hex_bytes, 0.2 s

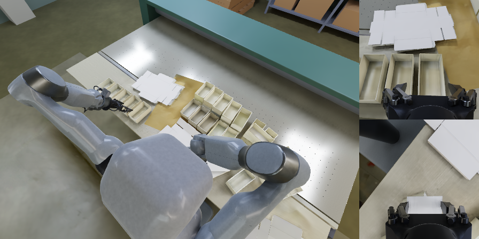R 144 995 289, 17 99 -1, 1 1 100, 67. L -346 942 666, 38 82 43, 78 -2 -63, 88. Camera 1092, 0 86 52, 100 0 0

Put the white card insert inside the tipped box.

7DA80F7337F78018054D6800800800800800800014
